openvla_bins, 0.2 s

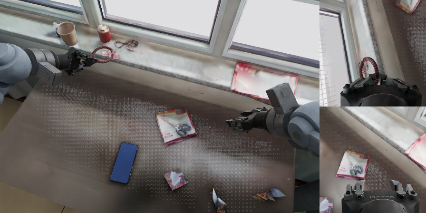R 242 38 732, -24 1 97, 89 -40 22, 59. L -234 -166 818, 48 -20 85, -41 81 42, 10. Camera 916, 0 -49 -87

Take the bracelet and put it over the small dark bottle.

128 127 128 128 128 128 147 92 110 137 127 120 114 0
